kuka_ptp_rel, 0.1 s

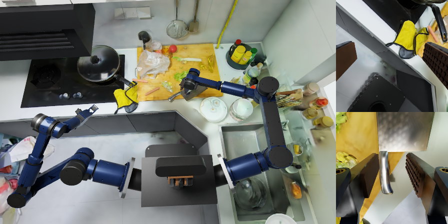R joints 4 74 -66 -86 -68 -55, 539 -98 111, 15 9 -98, -85 -50 -17, 34. L joints -36 -48 -146 84 -90 108, 322 459 314, 53 0 -85, 57 -74 36, 75. Camera -41 45 1274, 34 -2 -94, -4 -100 1

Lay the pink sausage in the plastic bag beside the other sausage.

R: PTP_REL {A1 1.06, A2 -5.56, A3 -6.93, A4 -0.02, A5 -0.33, A6 1.47}
R: GRIP(50.8)
L: PTP_REL {A1 2.49, A2 9.44, A3 4.05, A4 0.76, A5 2.15, A6 -7.04}
